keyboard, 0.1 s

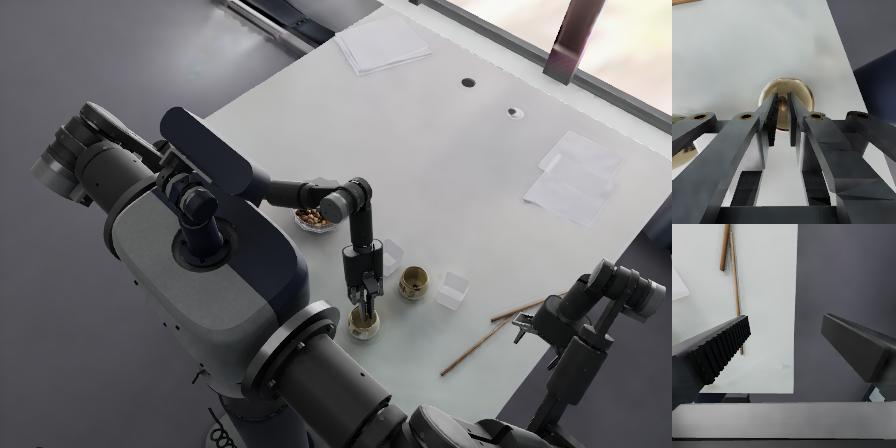R 428 1118 431, -4 100 -2, 72 1 -69, 75. L 73 1167 548, 8 92 -37, -92 -8 -38, 10. Camera 1240, 0 82 57, 100 0 0

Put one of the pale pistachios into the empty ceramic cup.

L> a1 f1 s2 x4
